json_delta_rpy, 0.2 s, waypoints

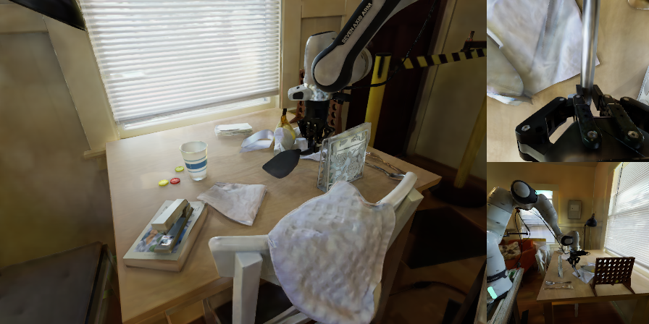R 571 23 59, 1 -1 -100, -99 13 -1, 21. Camera 167 734 441, 64 -61 -47, -71 -70 -6

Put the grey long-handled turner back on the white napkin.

{"arm": {"position": {"x": 38.0, "y": -29.1, "z": -5.2}, "rotation": {"roll": 0.8, "pitch": 0.8, "yaw": -11.3}, "grip": 0.00}}
